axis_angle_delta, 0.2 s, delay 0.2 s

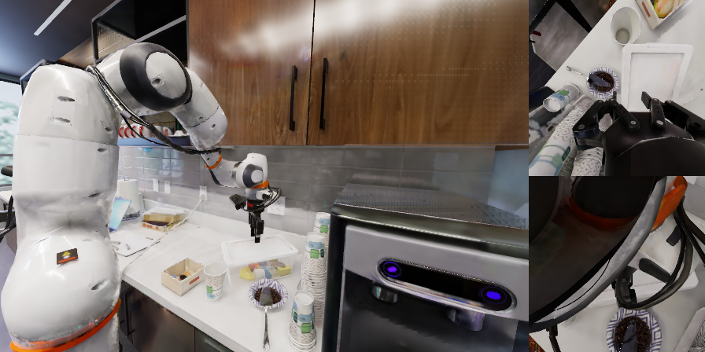R 537 9 222, -1 0 -100, 62 78 -1, 56. Camera -71 -410 558, 84 53 -10, 53 -85 2

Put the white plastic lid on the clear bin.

position: 0.1 -0.1 0.0; rotation: 0.07 -0.92 0.39 0.6; gripper: 5.6
